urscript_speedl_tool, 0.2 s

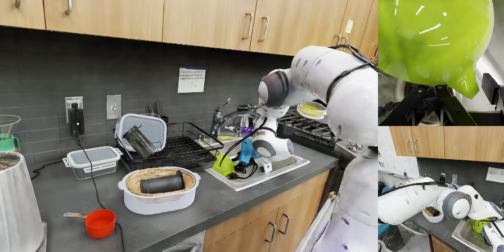R 282 562 1159, -56 58 59, 21 -59 78, 50. Camera 615, 3 30 95, 100 -8 0

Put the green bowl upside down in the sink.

speedl(in_tool([-0.054, -0.097, -0.040, 0.53, -0.41, 0.09]), a=5)
rq_move(137)
